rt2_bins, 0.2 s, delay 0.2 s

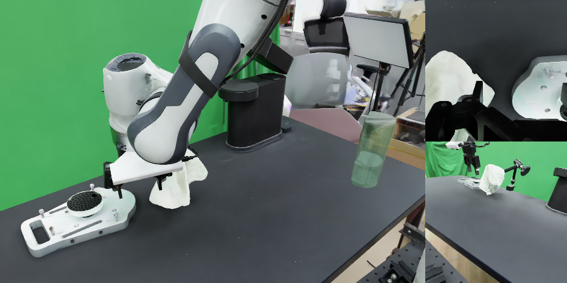R 565 249 121, 24 -9 -97, 26 96 -3, 84. Camera -80 487 596, 73 -51 -46, -57 -82 0

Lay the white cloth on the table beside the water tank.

0 121 109 133 125 119 132 76
